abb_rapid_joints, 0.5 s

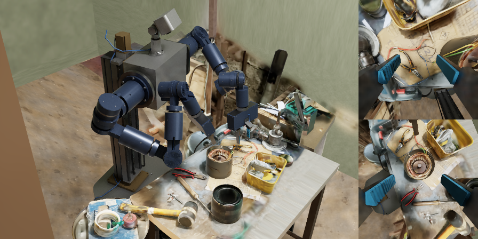R joints 157 -104 48 114 57 -129 -142, 396 -122 222, 24 35 -90, 83 -56 0, 81. L joints -143 -114 153 -75 -34 112 -53, 502 60 129, 13 -2 -99, -38 -93 -3, 65. Torso joints 498. Base. Head 5 58. Camera 945 -1456 1295, -38 73 -56, 89 46 0
T_ROB_R: MoveAbsJ [156.8,-104.1,47.6,113.9,57.0,-129.3,-142.0], vmax, fine, tool0;
T_ROB_R: g_MoveTo 80.9;
T_ROB_L: MoveAbsJ [-143.1,-113.6,152.9,-74.7,-33.6,111.5,-53.2], vmax, fine, tool0;
T_ROB_L: g_MoveTo 64.9;
Set_torso [497.9];
Set_base [0.0,0.0,0.0];
Set_head [4.9,58.0];

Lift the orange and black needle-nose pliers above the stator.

T_ROB_R: g_MoveTo 80.2;
T_ROB_L: MoveAbsJ [-138.5,-114.0,158.7,-88.6,-30.5,123.1,-80.5], vmax, fine, tool0;
T_ROB_L: g_MoveTo 63.5;
